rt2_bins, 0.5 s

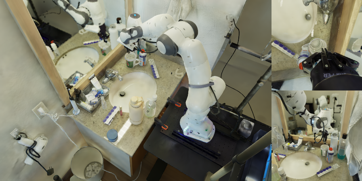R 671 -263 146, 17 0 -98, 98 1 17, 8. Camera -1 673 1193, 32 -50 -81, -84 -54 0

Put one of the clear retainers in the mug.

0 126 128 101 128 128 128 254
